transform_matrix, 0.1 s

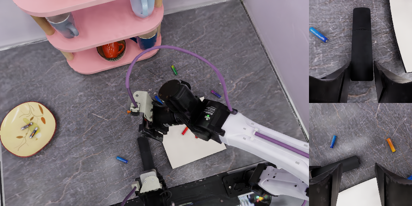R 262 14 134, 18 79 -59, 93 -33 -16, 56. L 118 34 36, 88 -5 -47, -1 -100 8, 38. Camera 155 13 746, 27 -8 -96, -26 -97 1
right matrix: 0.321 0.931 0.175 0.262 0.523 -0.329 0.786 0.014 0.790 -0.161 -0.592 0.134; gripper: 0.056
left matrix: 0.473 -0.010 0.881 0.118 0.068 -0.997 -0.048 0.034 0.879 0.083 -0.470 0.036; gripper: 0.038

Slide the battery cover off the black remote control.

right matrix: 0.591 0.793 0.146 0.251 0.526 -0.517 0.675 0.013 0.611 -0.322 -0.723 0.112
left matrix: 0.378 -0.043 0.925 0.122 -0.008 -0.999 -0.043 0.042 0.926 0.009 -0.377 0.021; gripper: 0.000
